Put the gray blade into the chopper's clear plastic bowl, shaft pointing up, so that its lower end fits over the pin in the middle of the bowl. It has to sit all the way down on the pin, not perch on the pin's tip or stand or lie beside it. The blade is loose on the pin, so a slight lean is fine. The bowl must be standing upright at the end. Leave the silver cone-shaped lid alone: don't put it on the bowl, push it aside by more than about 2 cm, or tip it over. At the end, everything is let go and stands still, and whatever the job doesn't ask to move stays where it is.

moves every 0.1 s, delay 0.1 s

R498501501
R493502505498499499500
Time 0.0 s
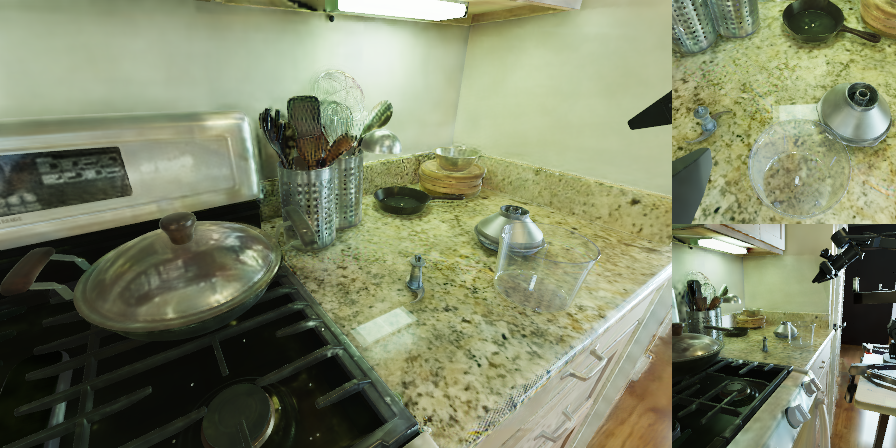C526 R591513342462562568588501548086

R486505510496497498500
R478508515495496497500
R471512518494495496500
R465517521493495495500
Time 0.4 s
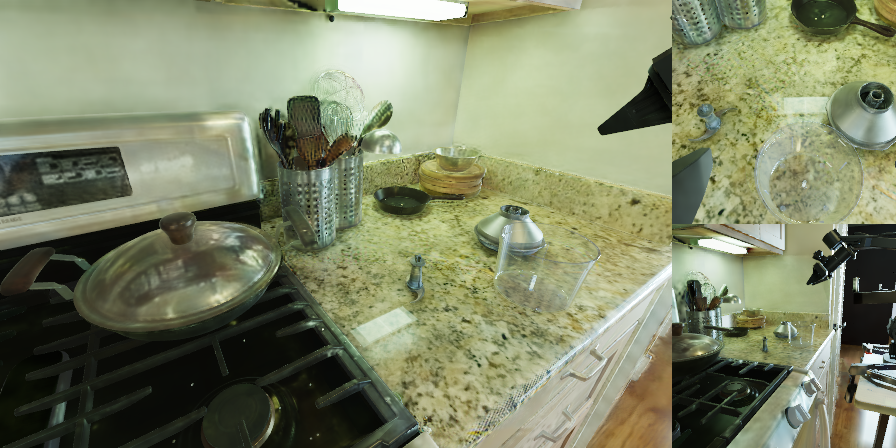C526 R585516347461567563586501551086

R461523522492494494500
R457528522491494494500
R455534521491494493500
R453539518491493493500
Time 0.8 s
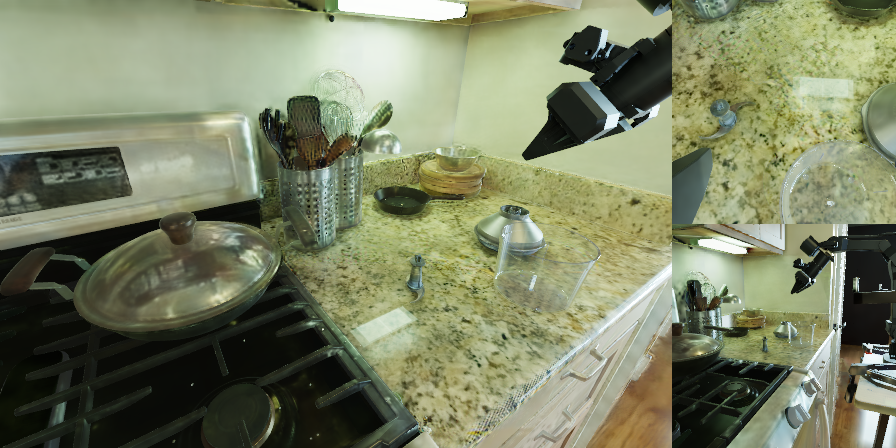C526 R569526355463578551581500558086

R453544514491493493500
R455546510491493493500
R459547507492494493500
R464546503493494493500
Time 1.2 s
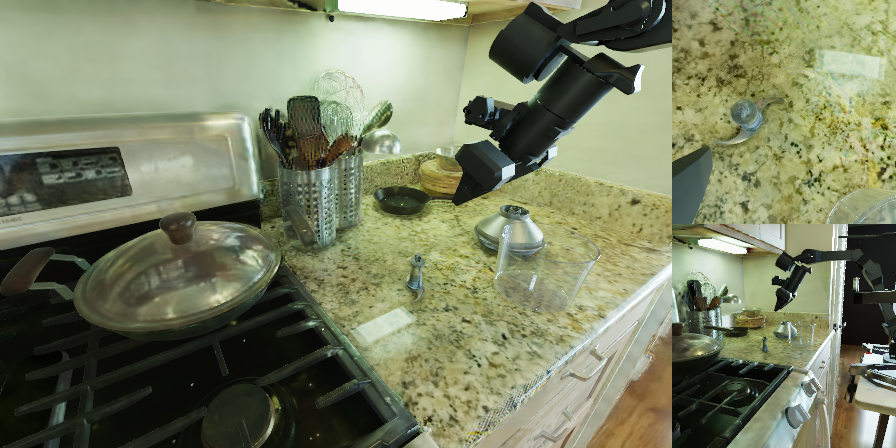C526 R551545361468587537576500565086

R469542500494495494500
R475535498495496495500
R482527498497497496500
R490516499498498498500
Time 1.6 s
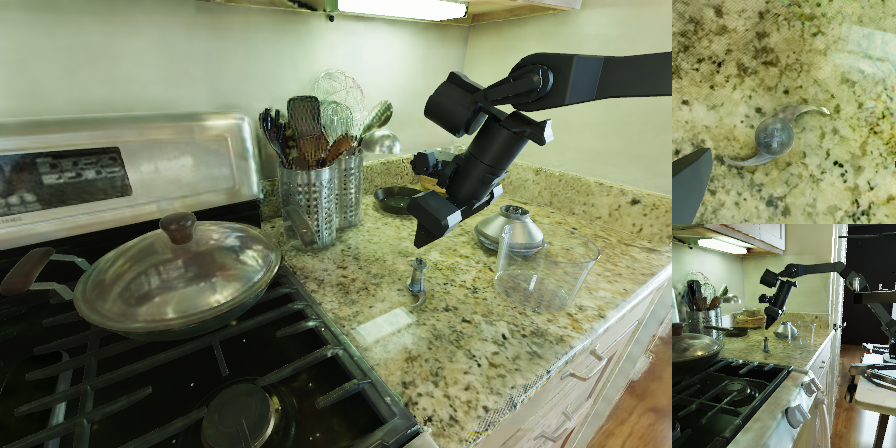C526 R538562360473592527571500571086

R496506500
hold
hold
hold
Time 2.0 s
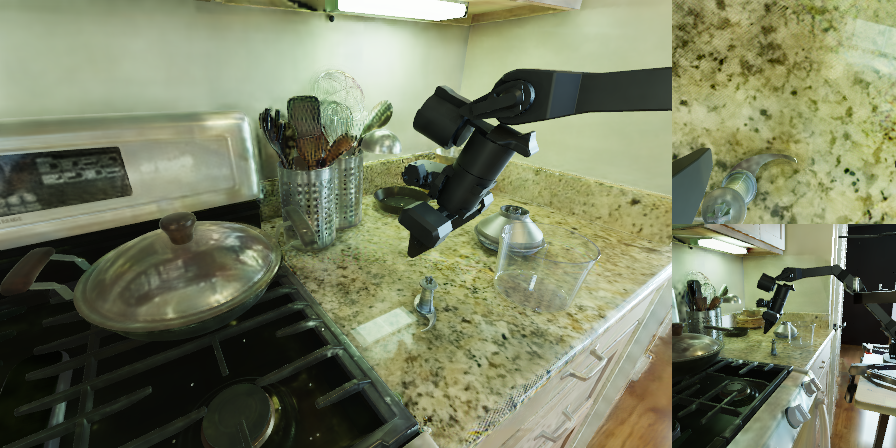C526 R538564360474593526570500571086

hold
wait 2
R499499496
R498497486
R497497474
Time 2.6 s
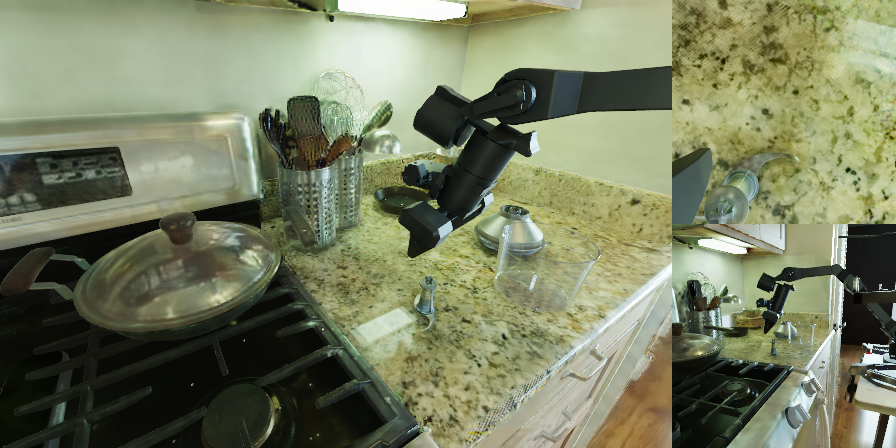C526 R537564359473593526570500571086

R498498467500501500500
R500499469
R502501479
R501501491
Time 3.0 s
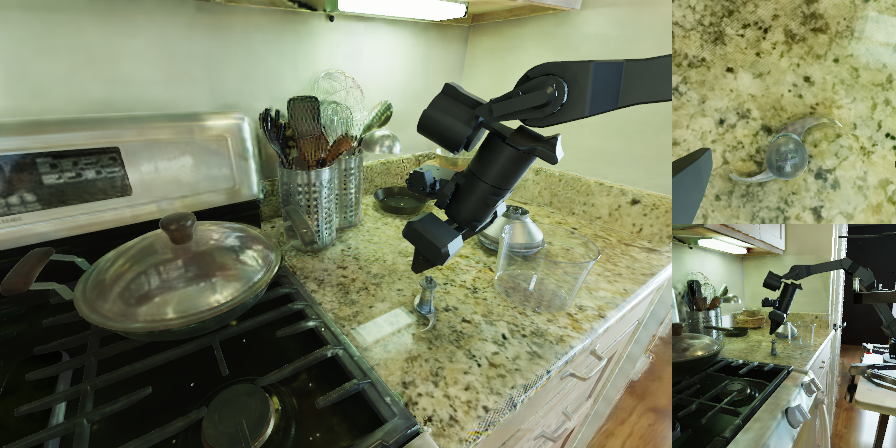C526 R536563347473593527570500571086

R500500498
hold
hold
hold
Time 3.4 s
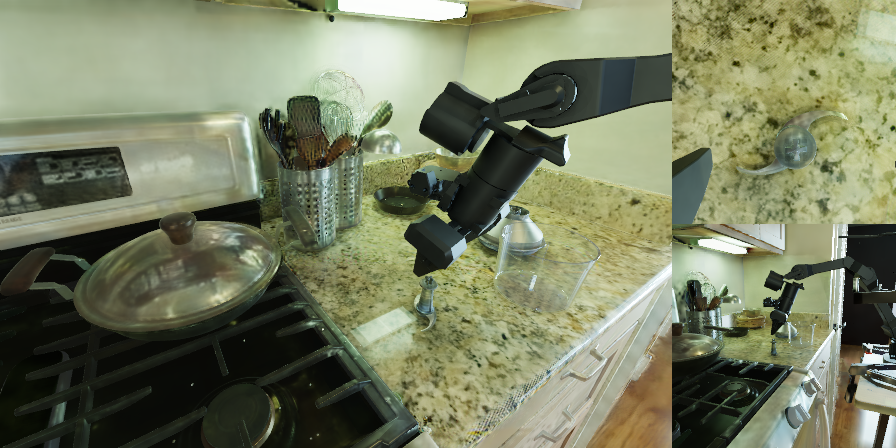C526 R537563346473592527570500571086

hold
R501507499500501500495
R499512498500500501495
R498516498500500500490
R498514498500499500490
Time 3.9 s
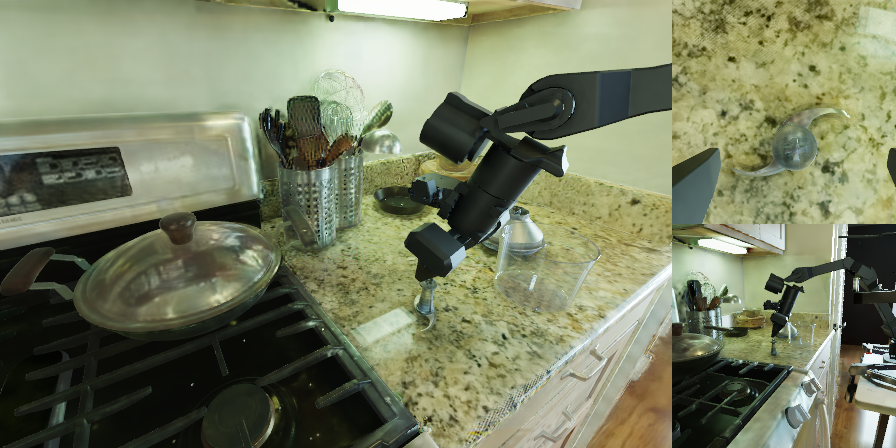C526 R537566346473592527571500571078

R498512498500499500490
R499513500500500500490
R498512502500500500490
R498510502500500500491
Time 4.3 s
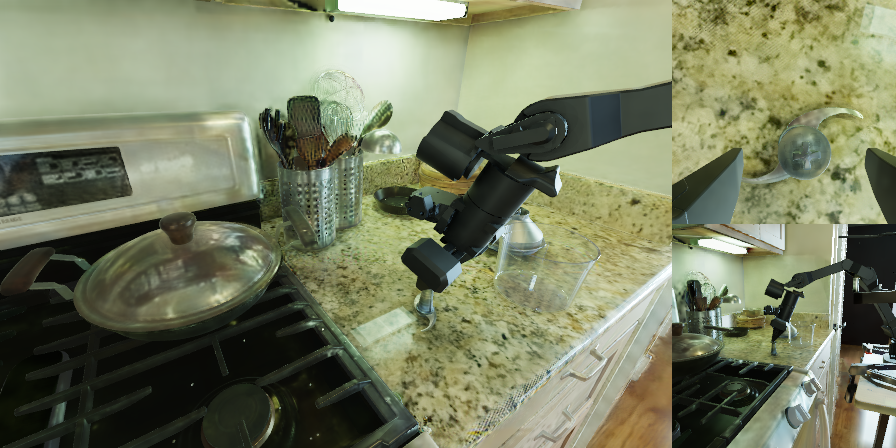C526 R536571345473592527570500571056

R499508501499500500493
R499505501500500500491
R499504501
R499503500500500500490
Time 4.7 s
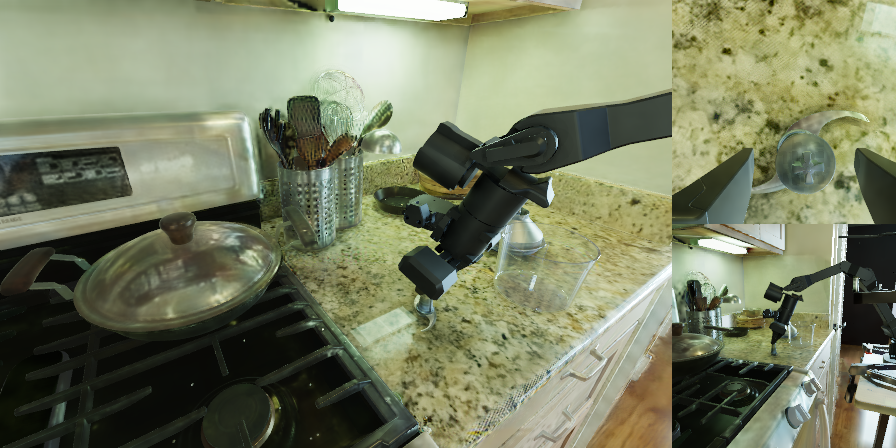C526 R536574346473592527571500571043

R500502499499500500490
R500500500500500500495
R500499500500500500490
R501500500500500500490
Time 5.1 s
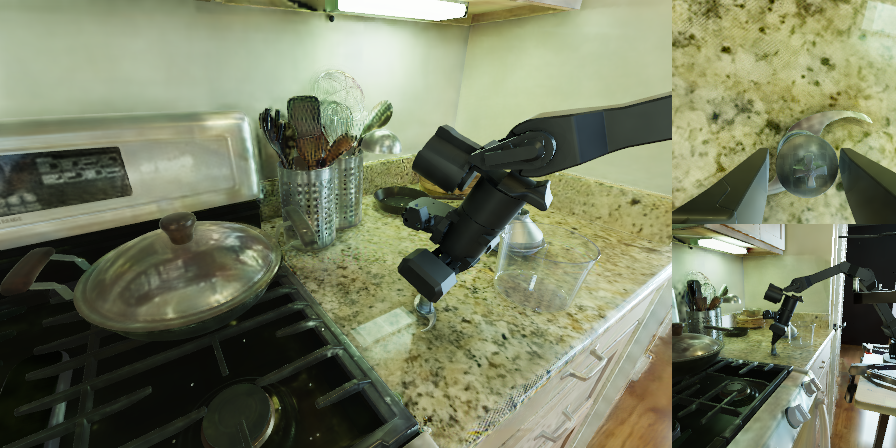C526 R536574346473592527571500571029

R499500500500500500490
R500500500500500500490
R500499501500500500495
R501500500500500500490
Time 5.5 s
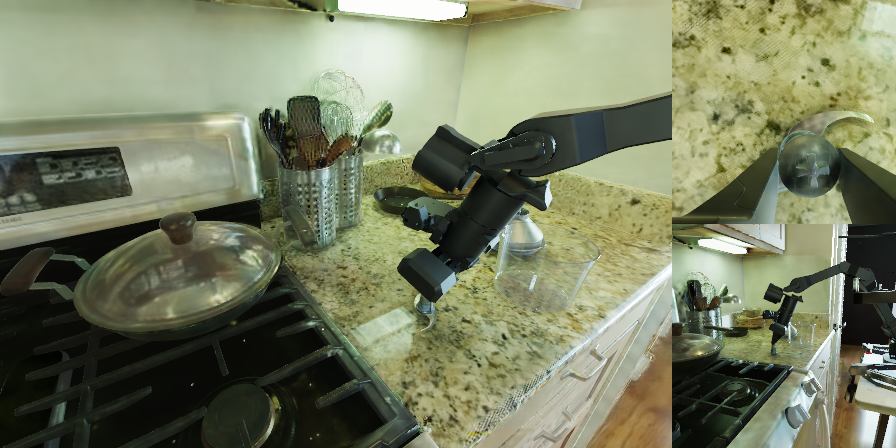C526 R535574346473592527571500571024

R499500499500500500495
R500500499500500500495
R500493500500500500495
R501489500500500500505
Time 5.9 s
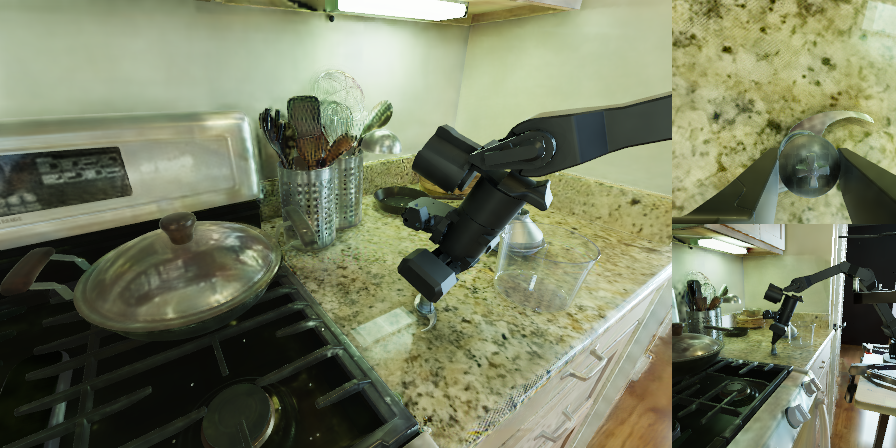C526 R535574346473593527570500571024

R501487500
R501488500
R502486500
R502484501
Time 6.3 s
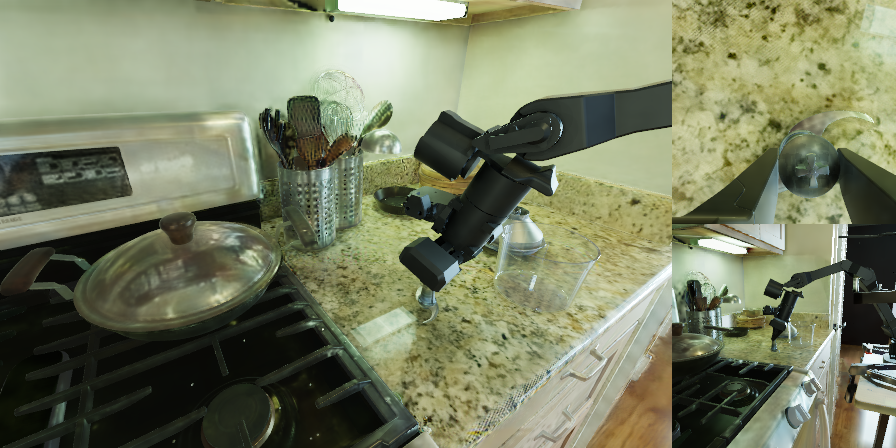C526 R536569346473592527571500571024

R502485500
R502489500
R503489501
R503487501
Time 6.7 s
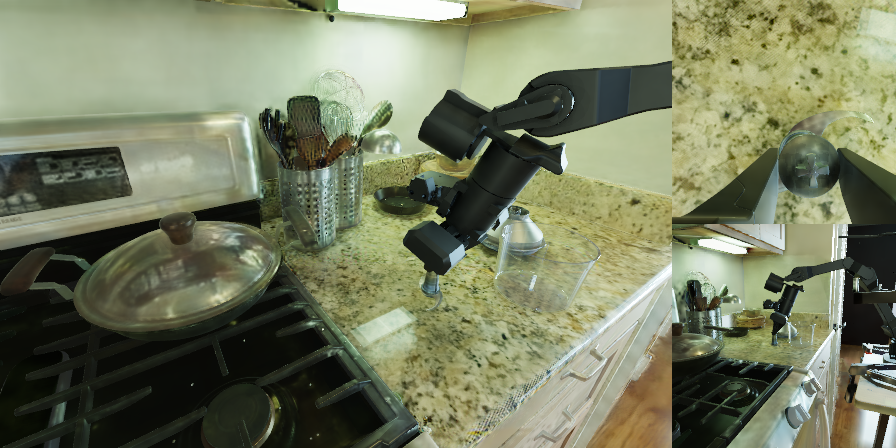C526 R536564346473592527571500571024

R504485501
R503485500
R502489500
R503489501
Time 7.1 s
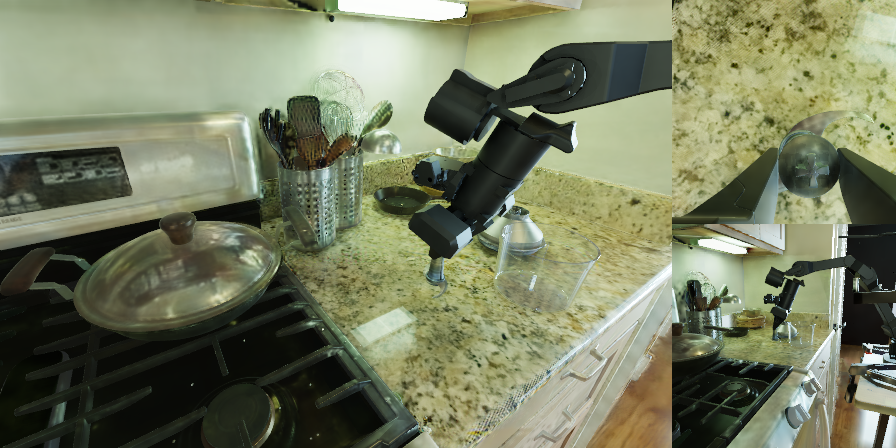C526 R538559346473592527571500571024

R505488501
R506485501
R506485501
R503489501
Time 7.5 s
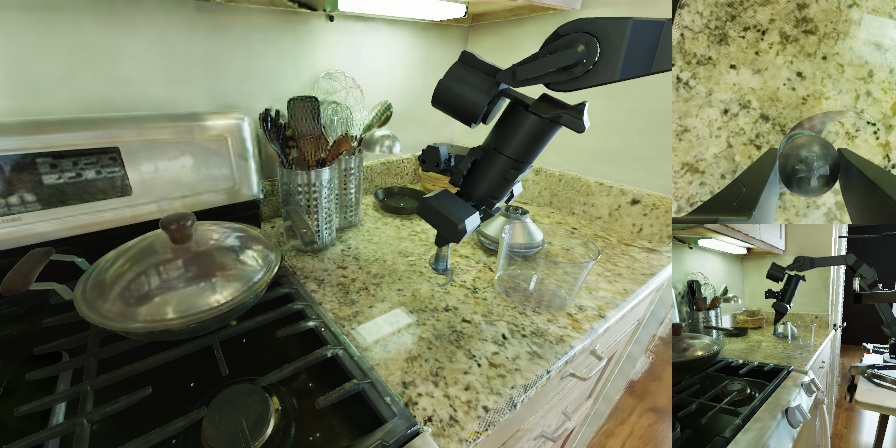C526 R539554347473592527571500571024

R504489501
R506489501
R507487501
R507486501
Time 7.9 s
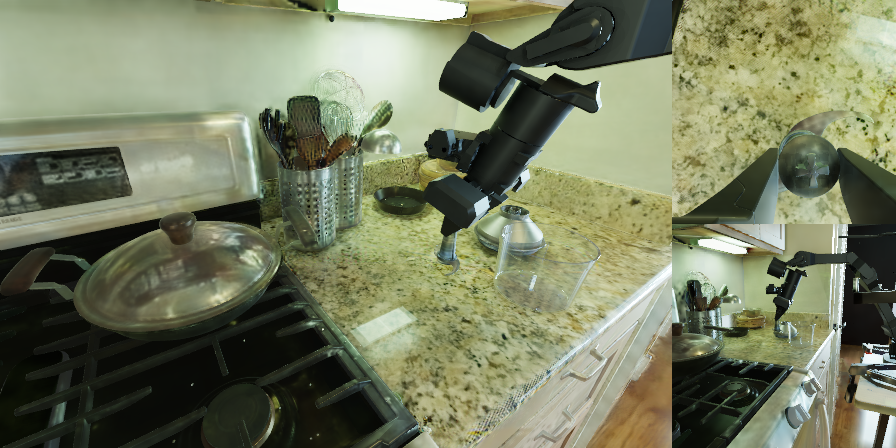C526 R541550347473592527571500571024

R506490501
R503495501
hold
hold
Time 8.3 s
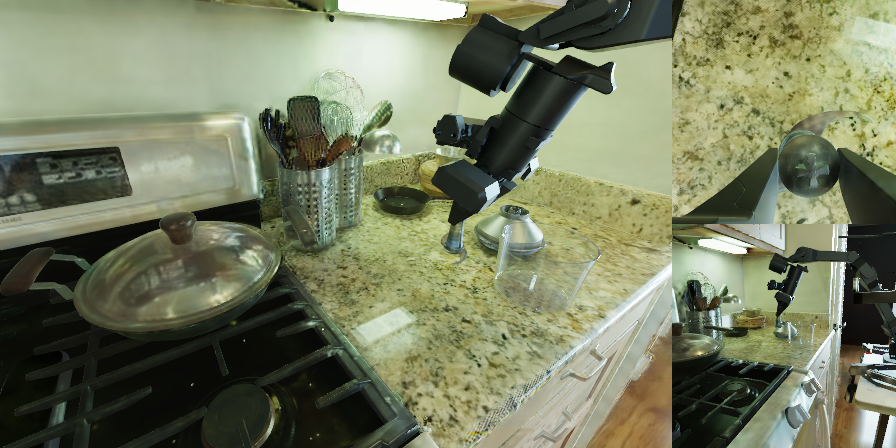C526 R543546347473592527571500571024

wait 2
R509499505
R533498515500501499500
R562497524
R581497525500501499500
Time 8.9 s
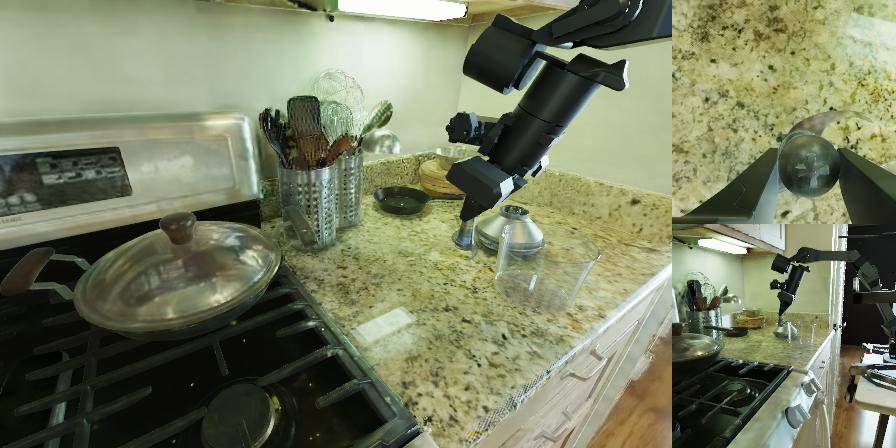C526 R552546351474593527571500570024

R584498517
R572500508501501500500
R546501502
R519501500
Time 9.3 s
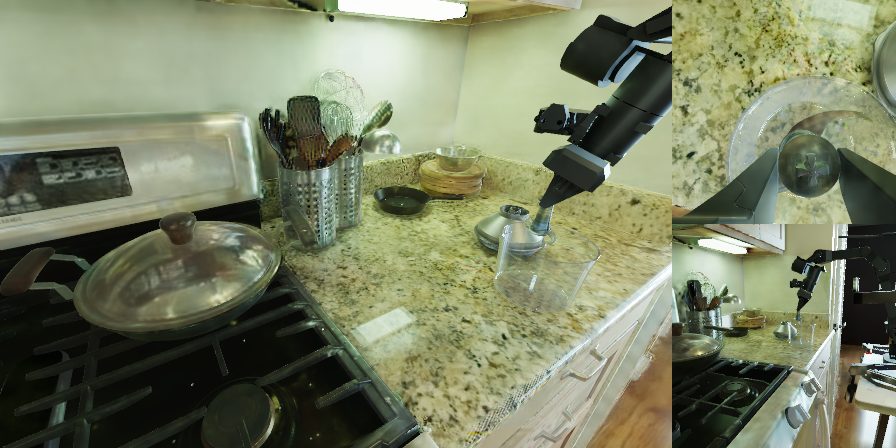C526 R582545357474592527572500569024

R503500499
hold
hold
hold
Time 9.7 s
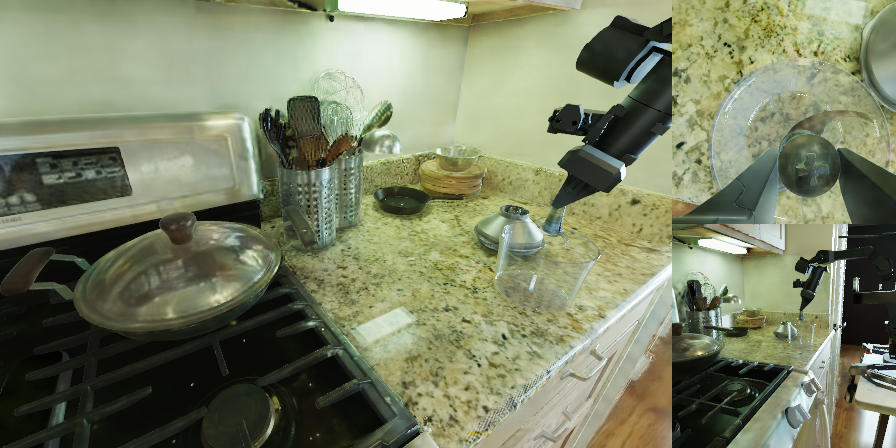C526 R585545357473592528572500569024

hold
R500506500
R500511501
R500515500
R500513500
R500514500
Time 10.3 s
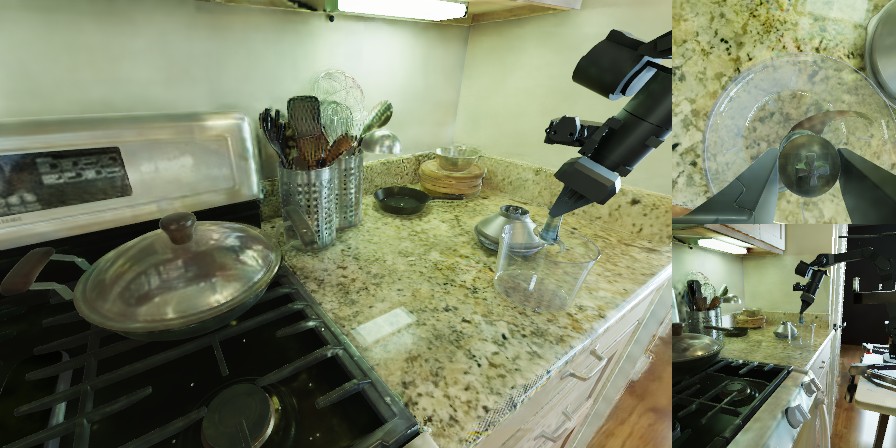C526 R585549357473592528572500569024

R499514501
R499515501
R500514500
R500515500
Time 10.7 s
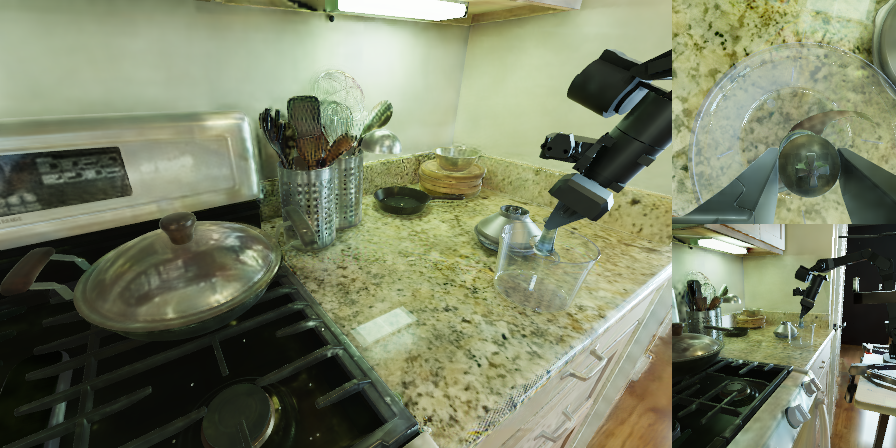C526 R584554357473592528572500569024

R500514500
R500513500
R500512500
R500509500
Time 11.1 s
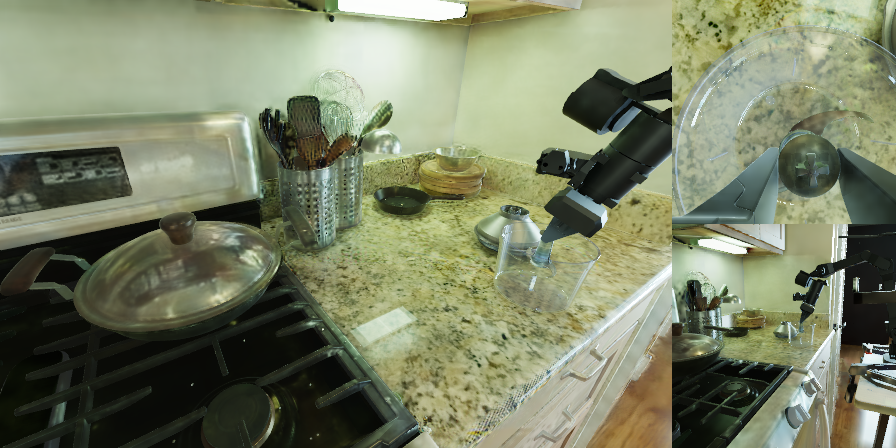C526 R584560357473592528572500569024

R500508501
R500509500
R499509500
R499506500
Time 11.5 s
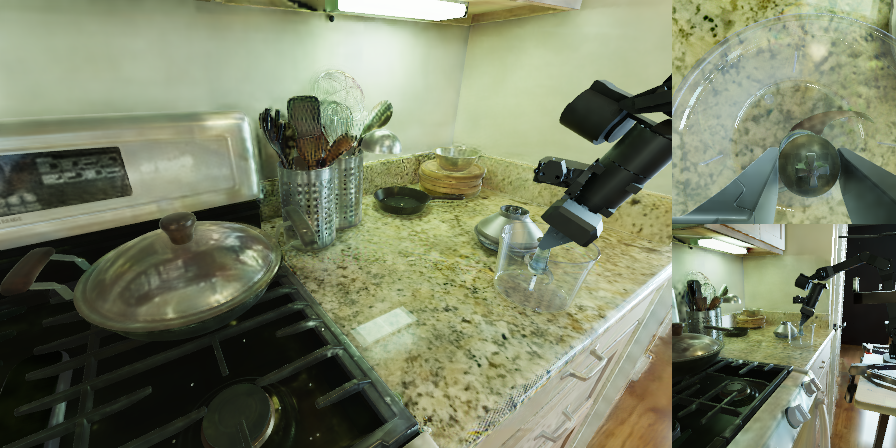C526 R584563357473592528572500569024

R500505500
R500506499
R500506500
R499505501
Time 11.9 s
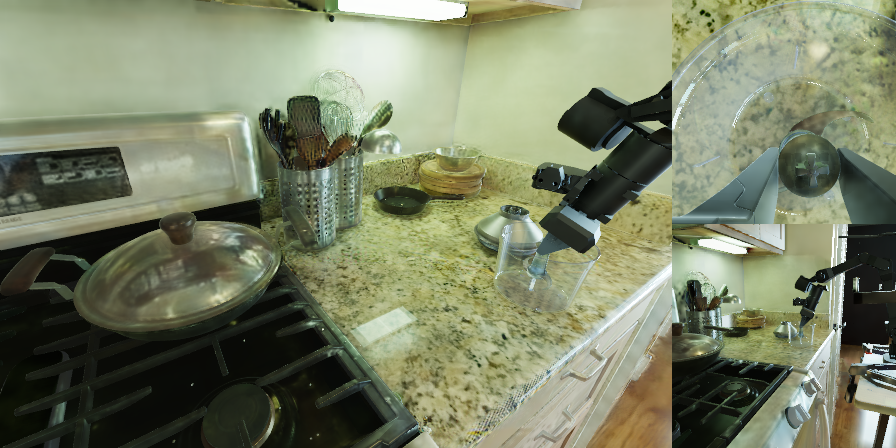C526 R584565357473592528572500569024

R500506500
R500506499
R500505500
R500505500
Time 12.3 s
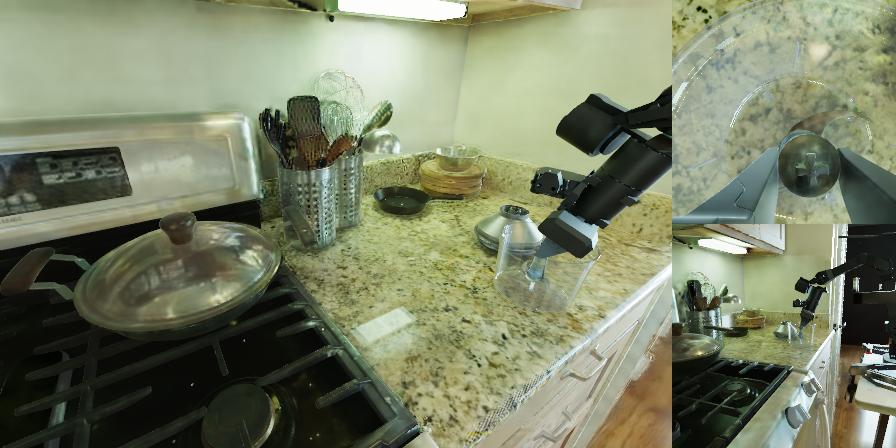C526 R584567357473592528572500569024

R500505500
R500505500
R500506500
R499506500
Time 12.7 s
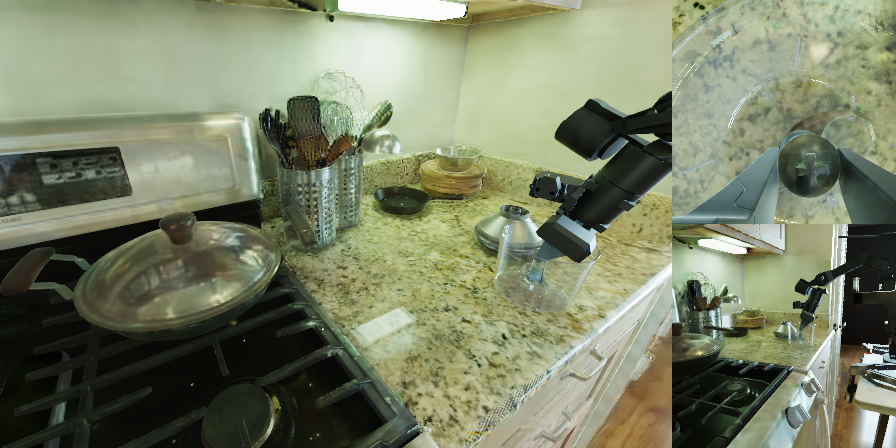C526 R584569357473592528572500569024

R500505500
R500504500
R500502500
hold
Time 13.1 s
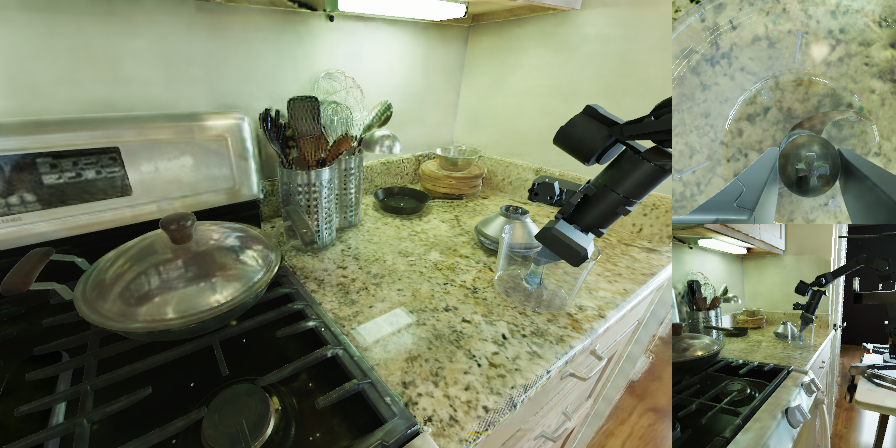C526 R584570357473592528572500569024

hold
hold
R500500500500500500523
R500501499500500500523
R500501499500500500514
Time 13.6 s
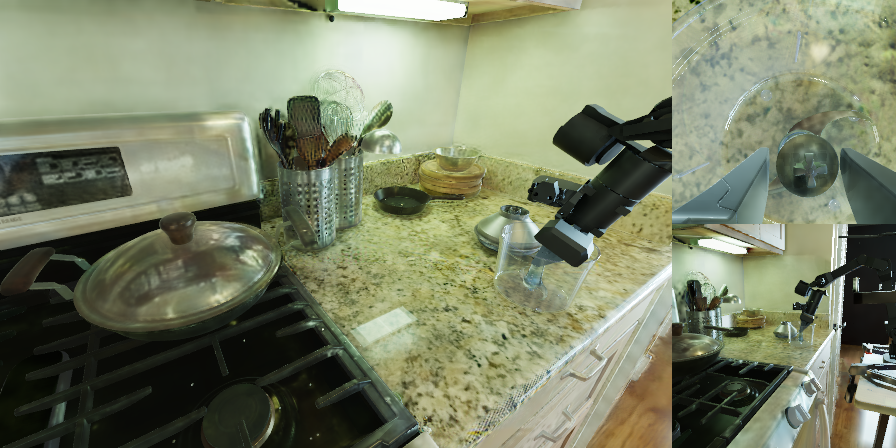C526 R584570357473592528572500569050

hold
hold
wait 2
R500494500
R500488500
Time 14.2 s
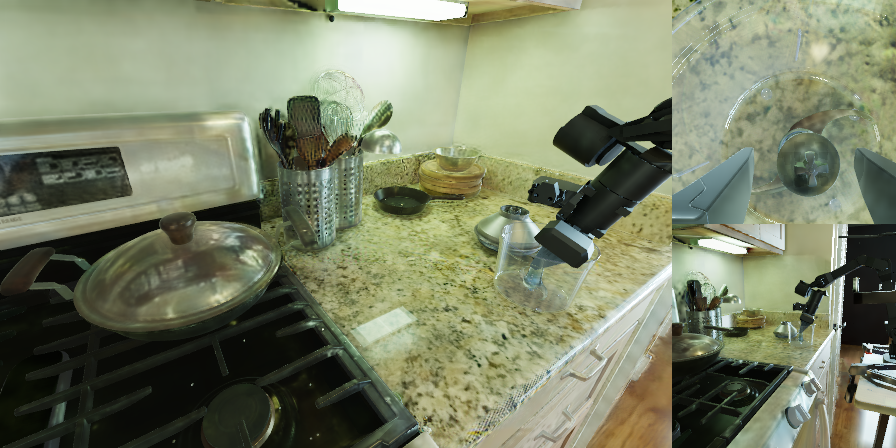C526 R584570357473592528572500569047

R501485500
R500484499
R500486499
R501487499
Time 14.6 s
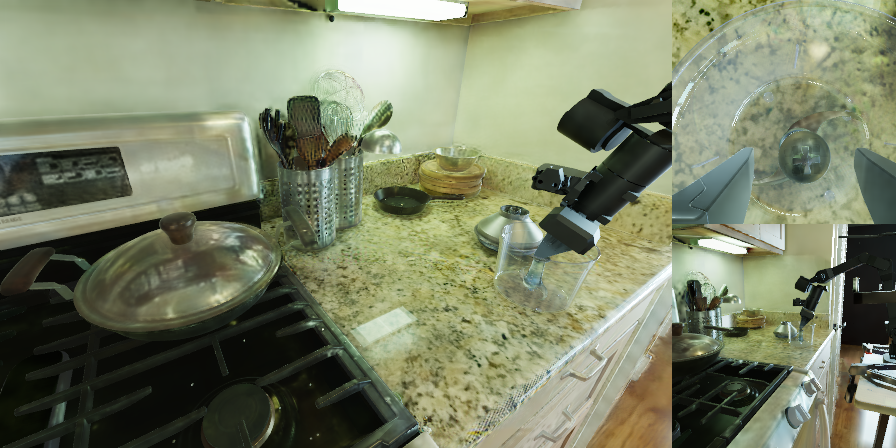C526 R584565357473592528572500569047

R502486498
R502485497
R502485496
R502486496
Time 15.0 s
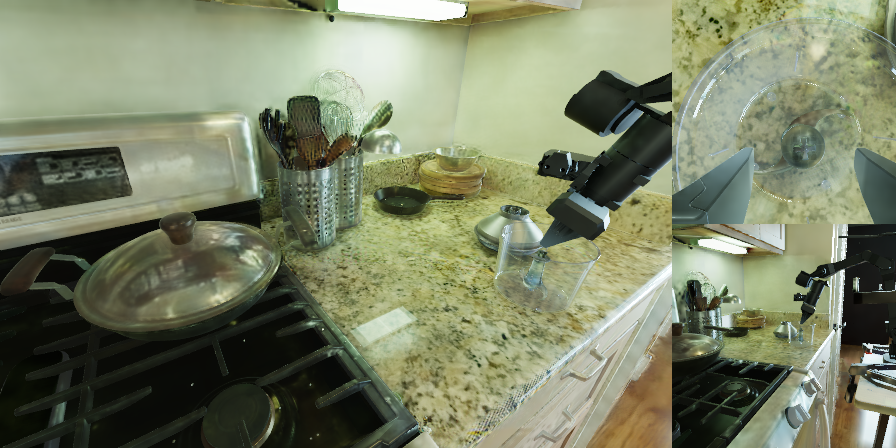C526 R585559356473592528572500569047

R501491498
R502491497500500500524
R503489495500500500524
R504486494500500500512
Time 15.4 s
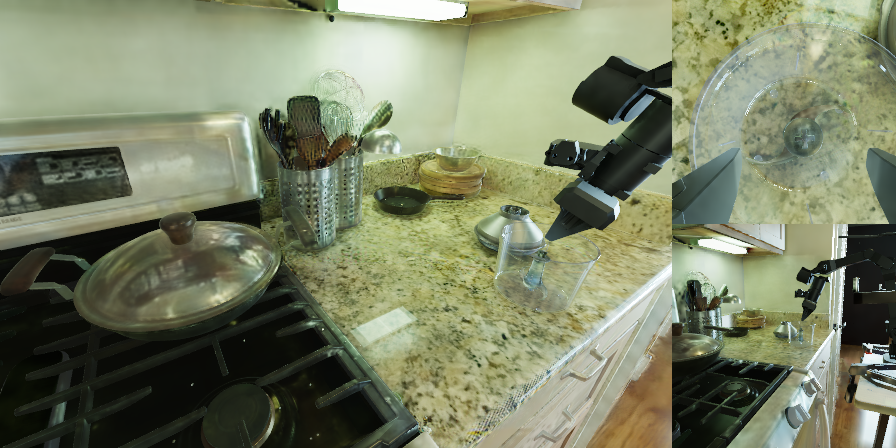C526 R586555355473592528572500569066

R504486494
R504487494
R502492496
R501496499
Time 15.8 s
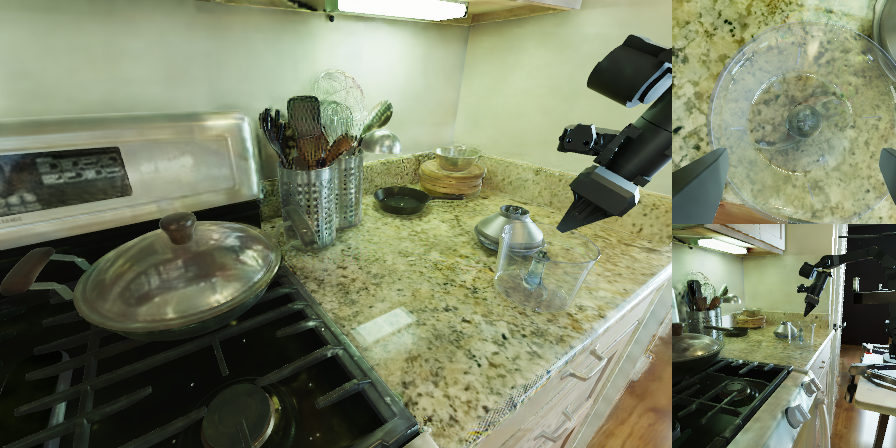C526 R587549352473592528572500569071

hold
hold
hold
hold
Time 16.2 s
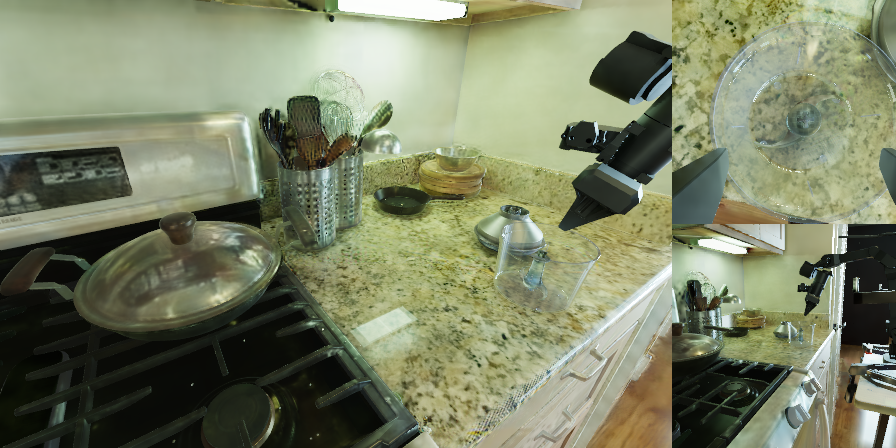C526 R587549352473592528572500569071

hold
hold
hold
hold
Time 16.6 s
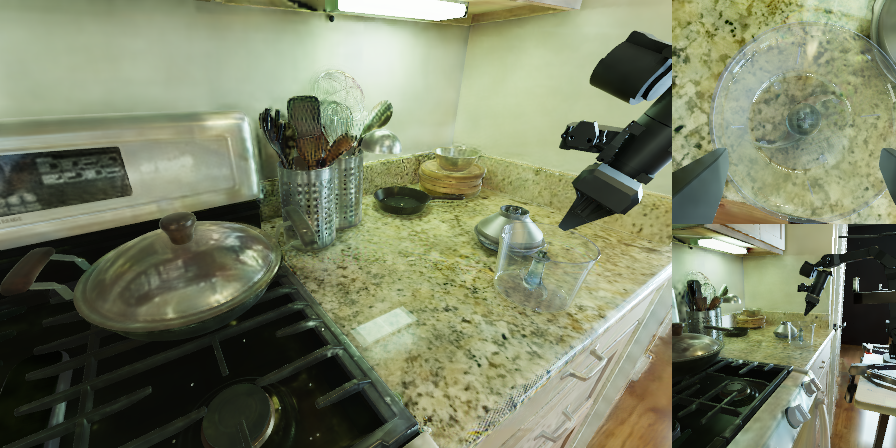C526 R587549352473592528572500569071

hold
hold
hold
hold
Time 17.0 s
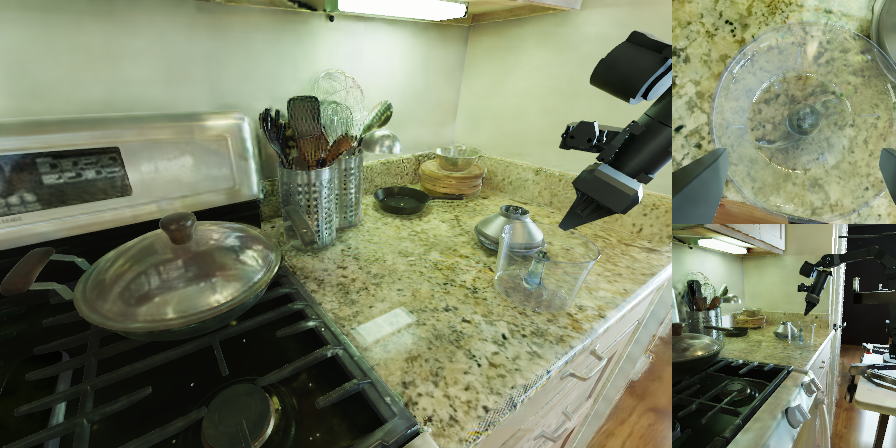C526 R587549352473592528572500569071

done
